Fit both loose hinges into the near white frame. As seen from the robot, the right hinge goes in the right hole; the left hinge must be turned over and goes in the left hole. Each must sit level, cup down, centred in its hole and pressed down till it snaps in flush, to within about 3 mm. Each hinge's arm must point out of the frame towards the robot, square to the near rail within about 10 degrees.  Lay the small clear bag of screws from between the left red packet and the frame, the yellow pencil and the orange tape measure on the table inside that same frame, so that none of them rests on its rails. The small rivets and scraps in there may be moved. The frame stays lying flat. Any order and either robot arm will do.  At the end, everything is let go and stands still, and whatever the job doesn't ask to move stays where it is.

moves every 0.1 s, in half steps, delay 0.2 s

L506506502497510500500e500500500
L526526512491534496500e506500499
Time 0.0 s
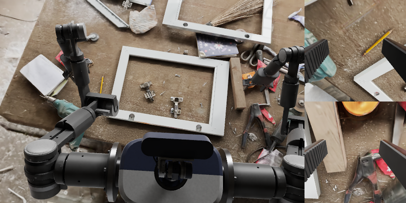C572 R626808364499600497600501492075e647775310 L416795376498600492578507562075e436770333

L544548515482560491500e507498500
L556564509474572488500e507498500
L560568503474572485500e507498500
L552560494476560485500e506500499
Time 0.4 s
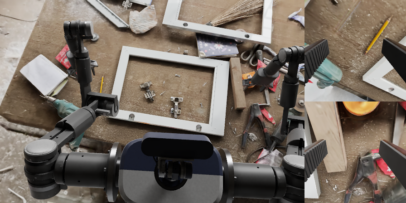C572 R626808364499600497600501493075e647775310 L422803378498598482595508531075e436770333

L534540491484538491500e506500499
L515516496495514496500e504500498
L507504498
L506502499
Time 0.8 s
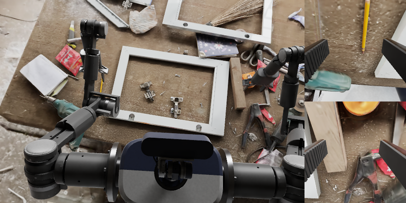C572 R626808364499600497600501493075e647775310 L430813378496595469600502493075e437770334

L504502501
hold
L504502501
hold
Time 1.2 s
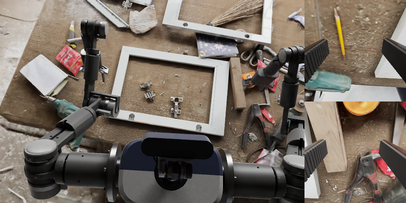C572 R626808364499600497600501493075e647775310 L430813378496595469600501492075e437770334

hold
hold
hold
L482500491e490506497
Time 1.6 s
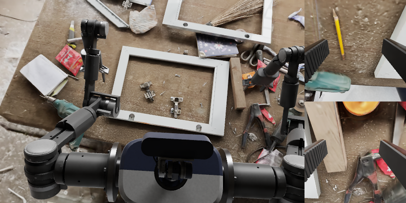C572 R626808364499600497600501493075e647775310 L431813378496595469600501492075e437770333

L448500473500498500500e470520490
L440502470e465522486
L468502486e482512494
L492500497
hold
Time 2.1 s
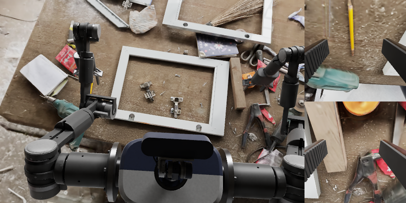C572 R626808364499600497600501493075e647775310 L423813374497595470600501493075e433773332

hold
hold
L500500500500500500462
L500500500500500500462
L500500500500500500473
